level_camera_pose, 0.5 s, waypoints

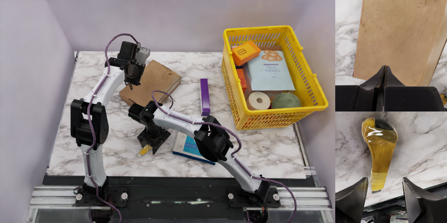R -79 963 338, 1 100 -10, 80 -6 -60, 54. L -136 851 615, 22 83 51, 92 0 -40, 0. Camera 983, 0 88 48, 100 0 0
R480741335501600490580494440054 L466713404522583551592500460000

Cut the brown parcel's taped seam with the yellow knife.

R477736334496600494574498433055 L466713404522583551592501460000
